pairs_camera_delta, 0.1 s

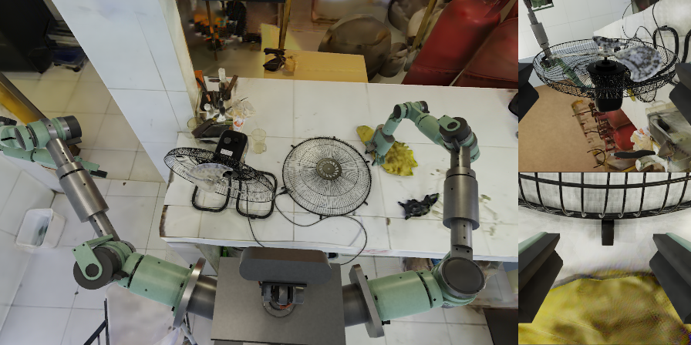R 523 -67 1398, 1 48 88, -31 -83 46, 56. L -521 -2 997, 96 25 13, -20 26 95, 75. Camera 1235, 0 -48 -88

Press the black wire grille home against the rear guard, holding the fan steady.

R: position x=+0 y=+2 z=+4 grip=-18 | L: position x=+0 y=+0 z=+0
